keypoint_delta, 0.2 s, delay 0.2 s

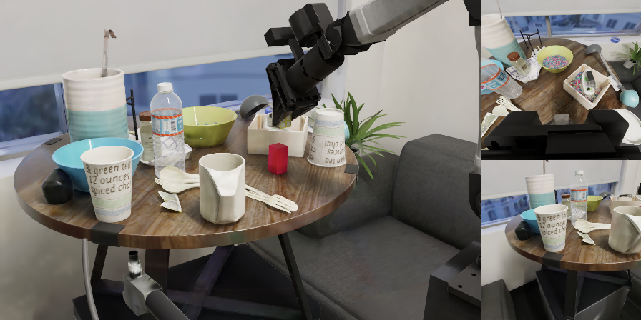R 85 286 969, -46 61 64, 82 2 57, 26. Camera 405, 0 36 93, 100 0 0

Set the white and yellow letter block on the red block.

R497542509518498515474497485
